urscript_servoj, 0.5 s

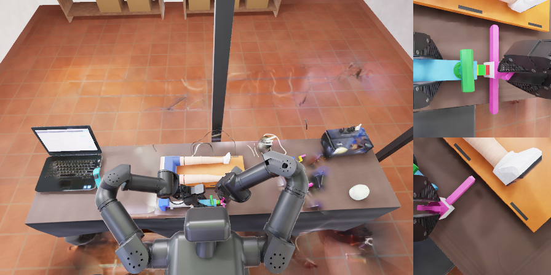R joints -126 -28 135 -138 140 -41 -35, 296 -113 79, 0 1 -100, -69 -73 0, 19. L joints -107 39 -132 -125 76 26 -3, 295 -3 23, 0 -50 -86, -100 -1 1, 30. Camera -82 -1 1339, 53 -2 -84, -4 -100 0
servoj([-2.2055, -0.4880, 2.3515, -2.4132, 2.4370, -0.7146, -0.6092]) # right
rq_move(210) # right
servoj([-1.8732, 0.6777, -2.3118, -2.1833, 1.3297, 0.4545, -0.0513]) # left
rq_move(184) # left

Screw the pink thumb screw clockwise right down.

servoj([-2.2072, -0.4868, 2.3544, -2.4115, 2.4384, -0.7095, -0.6130]) # right
rq_move(255) # right
rq_move(211) # left
